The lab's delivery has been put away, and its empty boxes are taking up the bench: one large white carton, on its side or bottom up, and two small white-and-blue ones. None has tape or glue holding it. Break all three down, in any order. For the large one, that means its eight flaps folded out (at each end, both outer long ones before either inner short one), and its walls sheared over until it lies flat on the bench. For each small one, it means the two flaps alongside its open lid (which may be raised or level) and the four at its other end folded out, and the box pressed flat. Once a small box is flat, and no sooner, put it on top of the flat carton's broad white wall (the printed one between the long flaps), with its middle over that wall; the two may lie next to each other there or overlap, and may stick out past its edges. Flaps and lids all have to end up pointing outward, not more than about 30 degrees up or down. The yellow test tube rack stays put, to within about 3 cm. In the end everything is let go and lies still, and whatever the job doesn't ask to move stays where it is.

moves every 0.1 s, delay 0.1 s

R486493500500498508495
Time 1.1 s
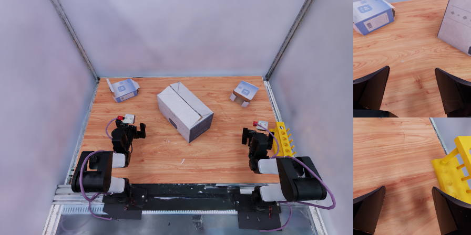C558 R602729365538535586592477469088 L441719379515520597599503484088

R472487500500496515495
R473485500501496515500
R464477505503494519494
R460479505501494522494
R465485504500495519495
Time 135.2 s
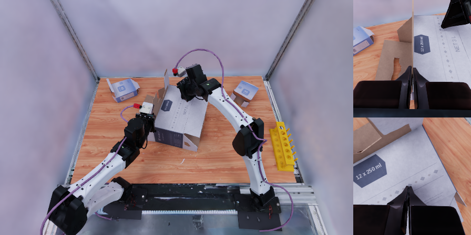C558 R500695405448568551571501571000 L469686372525519595597501474002

R493501503501503500500
R493499503501503501500
R495497503
R497495502
R497494502
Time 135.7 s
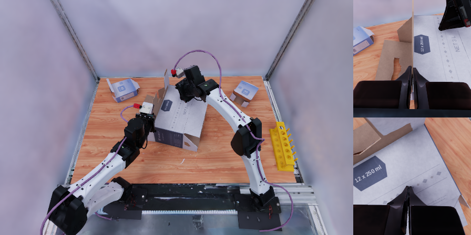C558 R499696405449569551571501570000 L469686372525519595597501474002

R497494502
R497494502
R497495502
R497497501
R498498501
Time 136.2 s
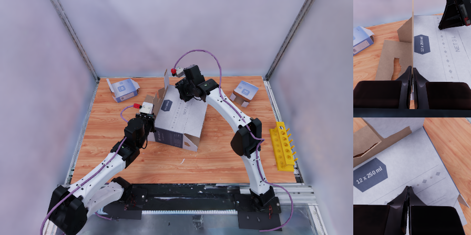C558 R499695405449568553573501569000 L469686372525519595597501474002

hold
hold
hold
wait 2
R501505500
R501509500
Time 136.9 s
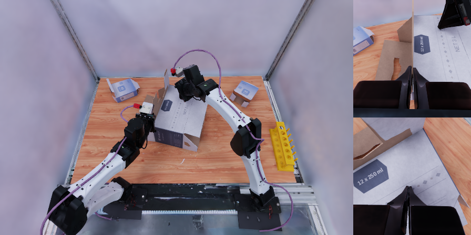C558 R498695405449568553573501568000 L469686372525519595597501474002

R501513499
R502517497
R502511496
R504509494
R506509491497500497500 L493498499500499500525
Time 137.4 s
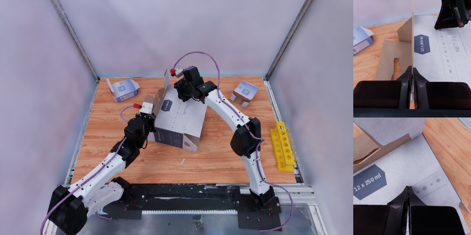C558 R497697408448565556573500568000 L469686372525519595597501474002

R507509489496500497500 L485497499499498500525
R507509489496500497500 L479495498499497499540
R507510489495500496500 L476487499501496498528
R507509489495500496500 L478483498503497497540
R507509489495500496500 L479483498503497497533
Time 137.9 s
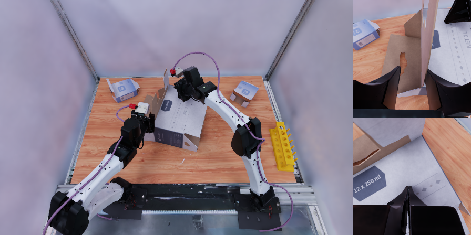C558 R496697408447563556573500568000 L462688371520524595598502479051

R507509489495500496500 L475483502502495497531
R507509490495499496500 L472483504502494497516
R505509493496499497500 L471489508500496498507
R503508496497500498500 L471493509500498498500
R502508497497500498500 L477496510500501499500
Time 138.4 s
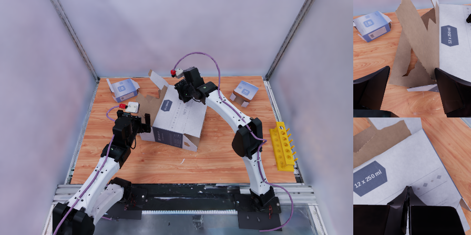C558 R498697406448566555573500568000 L450690371512529595599501487087

R502508498 L484499510500503499500
R502507499 L493505509499505500500
R501506499 L497510507499505500500
R501506499 L501504505501504501500
R501506499 L502498504503504501500
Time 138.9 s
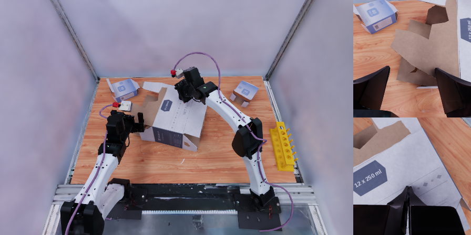C558 R498697406448566555573500568000 L443696373511536593599499489087

R501506499 L499475505505501500500
R501506500 L494458505504498500500
R500506500 L491448505504496500500
R500505500 L481439508505493500500
R500505501 L470445509505489500500
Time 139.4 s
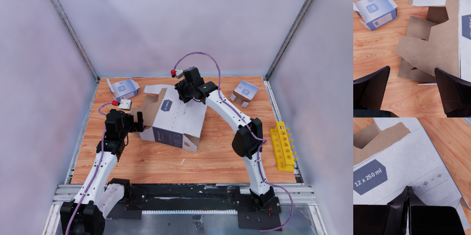C558 R498697405449566554573500568000 L442693373510540591599499489087

R500505501 L469459507503489500500
R499505501 L465468508503488500490
R499505502 L464471509504488500490
R499505502 L461469510506488500492
R499505502 L472468510507491501500
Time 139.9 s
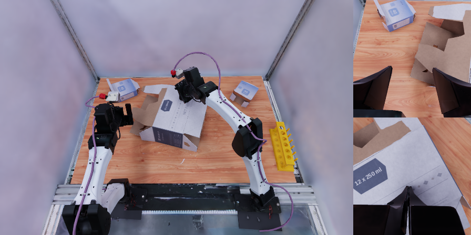C558 R498697405449567554573500568000 L429685374496542591600499504078

R499505502 L477467510508493501492
R499504502 L481467510508495501493
R499504502 L479468510508494501495
R499504502 L480468510508494502500
R499504502 L486469510509496502500
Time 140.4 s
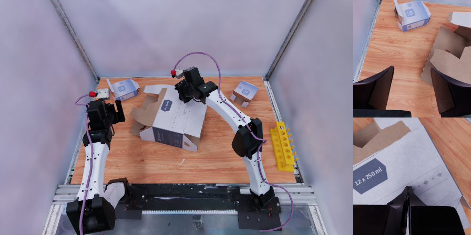C558 R498697405449567554573500568000 L420683375487543589599499515071

R499504502 L487469509509497502500
R499504502 L486469509509497502500
R499504502 L486467509509496502500
R499504502 L488467510509497502500
R499504502 L490468509509498502500
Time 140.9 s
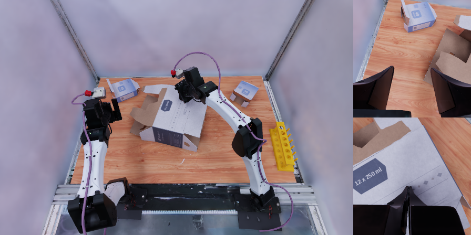C558 R498697405449567554573500568000 L416682376483543589598499519071

R499504502 L491470508509498502500
R499504502 L494471507509499502500
R499504502 L496471507509500502500
R499504502 L496471507509500502500
R499504502 L497471508509500502500
